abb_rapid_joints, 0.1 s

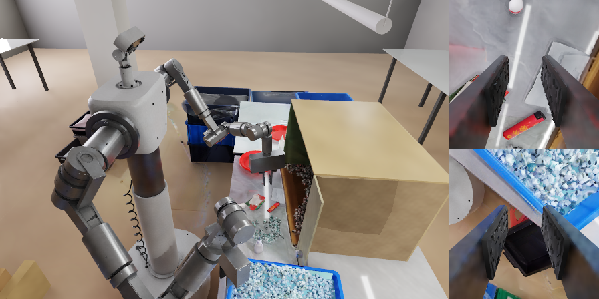R joints 146 -57 -107 -101 58 141 -7, 395 -428 153, 1 0 -100, 64 -77 0, 27. L joints -125 -103 136 -82 -13 111 -154, 545 154 57, 10 0 -100, 97 24 9, 27. Torso joints 228. Base. Camera 439 -902 967, -8 82 -56, 99 10 0
T_ROB_R: MoveAbsJ [146.3,-56.8,-107.3,-100.5,58.3,140.5,-6.8], vmax, fine, tool0;
T_ROB_R: g_MoveTo 27.2;
T_ROB_L: MoveAbsJ [-124.8,-102.6,135.5,-81.8,-13.2,110.7,-154.4], vmax, fine, tool0;
T_ROB_L: g_MoveTo 26.7;
Set_torso [228.0];
Set_base [0.0,0.0,0.0];

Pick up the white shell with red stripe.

T_ROB_R: g_MoveTo 27.0;
T_ROB_L: MoveAbsJ [-126.7,-100.2,131.1,-85.5,-18.5,118.5,-152.5], vmax, fine, tool0;
T_ROB_L: g_MoveTo 26.3;
Set_base [0.0,0.1,0.0];
